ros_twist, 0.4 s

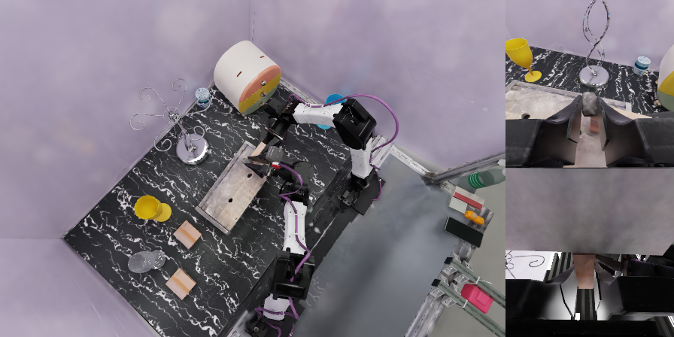R 377 -120 186, -3 100 -7, -100 -3 0, 21. L 372 -47 237, 95 30 1, 30 -95 3, 22. Camera 207 161 1056, 16 -23 -96, -79 -62 1

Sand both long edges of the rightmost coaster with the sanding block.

right_twist: {linear: {x: 0.000, y: 0.000, z: 0.000}, angular: {x: 0.00, y: 0.00, z: 0.00}}
right_gripper: {position: 0.000}
left_twist: {linear: {x: 0.001, y: -0.006, z: -0.034}, angular: {x: 0.13, y: 0.08, z: -0.04}}
left_gripper: {position: 0.000}
